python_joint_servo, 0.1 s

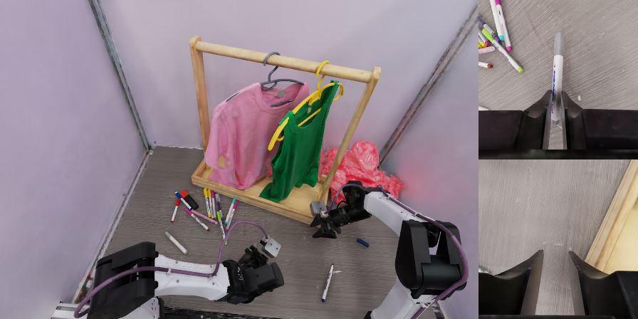R joints 1 103 69 -58 -50 -98, 312 -184 82, -5 76 -64, 99 14 8, 32. L joints -74 89 45 -18 -45 -24, 191 49 64, 76 -11 -64, -43 -82 -37, 12. Camera -104 59 864, 68 4 -73, 7 -100 1
right.servo_j([0.025, 1.801, 1.209, -1.006, -0.870, -1.717])
right.gripper.move(0.032)
left.servo_j([-1.284, 1.553, 0.782, -0.313, -0.778, -0.421])
left.gripper.move(0.012)

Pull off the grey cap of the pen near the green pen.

right.servo_j([0.143, 1.822, 1.230, -1.085, -0.862, -1.765])
right.gripper.move(0.033)
left.servo_j([-1.337, 1.551, 0.813, -0.205, -0.762, -0.259])
left.gripper.move(0.000)
